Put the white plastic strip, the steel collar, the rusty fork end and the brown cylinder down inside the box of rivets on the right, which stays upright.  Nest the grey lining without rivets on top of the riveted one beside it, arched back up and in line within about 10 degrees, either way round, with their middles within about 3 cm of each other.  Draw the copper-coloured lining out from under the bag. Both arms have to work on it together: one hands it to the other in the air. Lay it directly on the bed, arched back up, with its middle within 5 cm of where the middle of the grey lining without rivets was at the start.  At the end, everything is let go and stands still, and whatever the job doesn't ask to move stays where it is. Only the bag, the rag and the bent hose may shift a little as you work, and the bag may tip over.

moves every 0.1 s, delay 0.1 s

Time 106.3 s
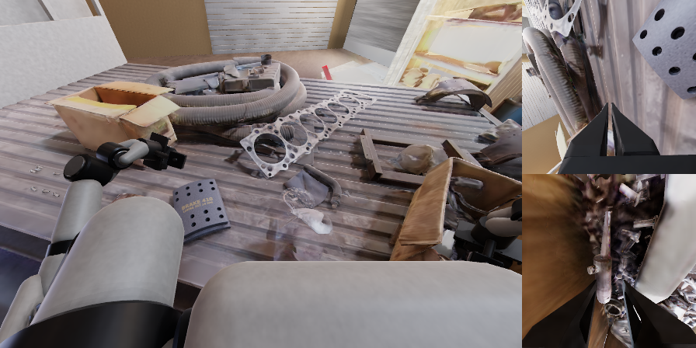C546 R638624287520596479436529571038e614510244 L432600367532571563468571437005e426589252

hold
hold
R499494502
R497488503
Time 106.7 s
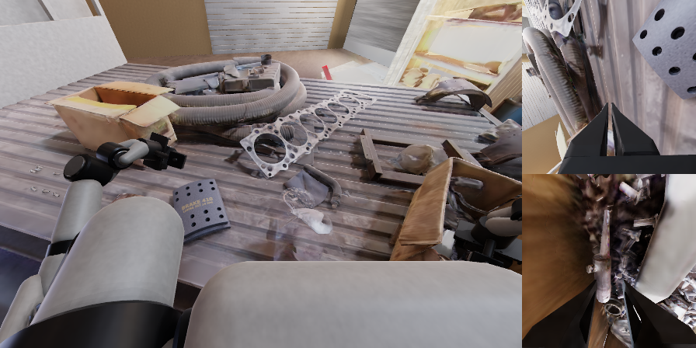C546 R638624287520596479435529570038e613509243 L432600367532571563468571437005e426589252

R494475504
R493464506
R491453511
R490448513
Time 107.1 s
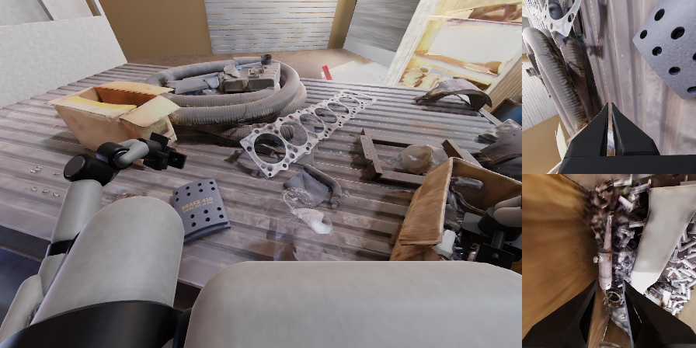C546 R636612289520595478435530570038e612507238 L432600367532571563468571437005e426589252

R489447513
R489447512
R490450510
R491453509
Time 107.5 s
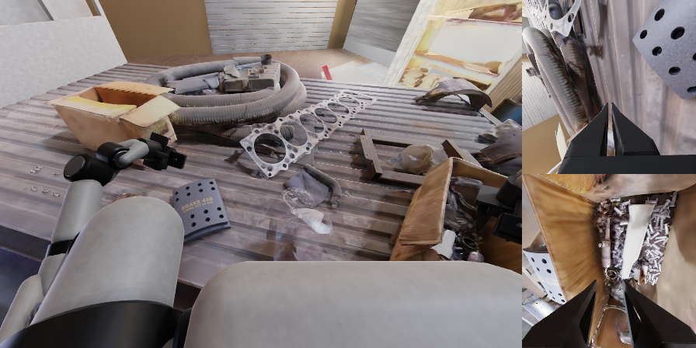C546 R632591294519596478436529571038e611503232 L432600367532571563468571437005e426589252

R492463507
R494471505
R496480502
R497484502
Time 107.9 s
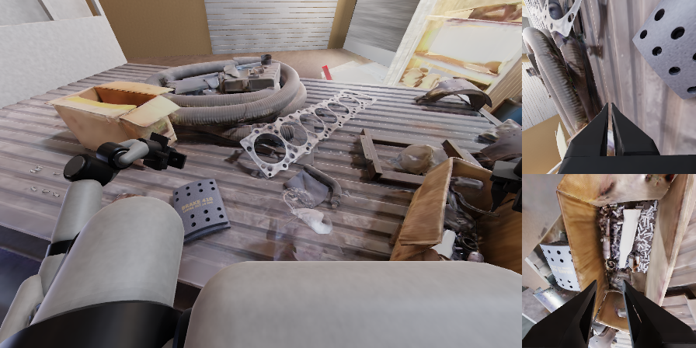C546 R629579297519596478436529571038e610502229 L432600367532571563468571437005e426589252

R498491500
R499496499
R500499498
R500499498
